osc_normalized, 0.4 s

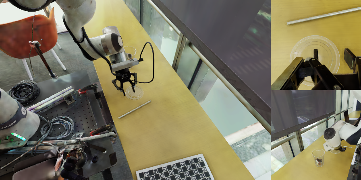R 510 47 23, 7 -64 -76, -100 -2 -7, 53. Camera 356 -457 756, 21 56 -80, 94 -35 0

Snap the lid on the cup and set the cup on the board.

[0.000, -0.003, -0.002, 0.000, 0.000, 0.000, -0.19]
